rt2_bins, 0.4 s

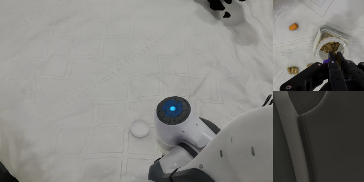R 531 -105 134, 3 -19 -98, 14 97 -18, 9. Camera 268 243 1011, 49 -37 -79, -61 -80 0

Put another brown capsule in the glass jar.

0 128 128 127 128 128 128 255
